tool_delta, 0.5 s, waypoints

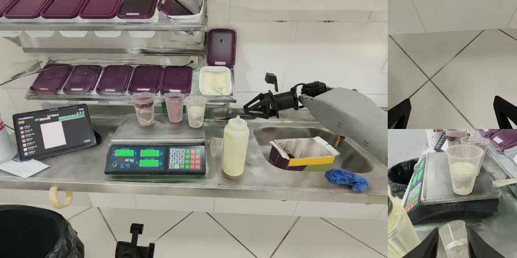R 188 264 618, -94 30 13, 13 0 99, 31. L -215 769 437, -4 64 77, 99 10 -3, 89. Base. Camera 466, 0 48 88, 100 0 0

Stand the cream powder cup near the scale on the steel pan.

R410520506522439484559 L500500500 B500500500
